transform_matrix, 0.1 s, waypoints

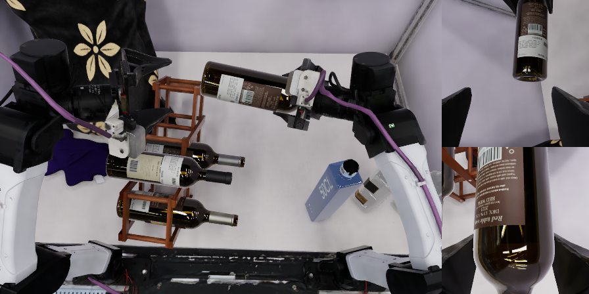R 315 -113 371, 40 86 -30, 83 -21 52, 74. L 239 108 494, 26 -94 -24, -46 10 -88, 84. Camera -120 -7 981, 45 3 -89, 2 -100 -2
right matrix: -0.382 0.831 0.405 0.315 0.462 -0.208 0.862 -0.113 0.801 0.516 -0.304 0.371; gripper: 0.074
left matrix: -0.849 -0.463 0.255 0.239 -0.337 0.103 -0.936 0.108 0.407 -0.880 -0.243 0.494; gripper: 0.084

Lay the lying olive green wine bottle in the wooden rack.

right matrix: -0.405 0.827 0.389 0.336 0.446 -0.193 0.874 -0.117 0.798 0.527 -0.291 0.329; gripper: 0.033
left matrix: -0.724 -0.650 0.231 0.253 -0.361 0.072 -0.930 0.119 0.588 -0.757 -0.287 0.455
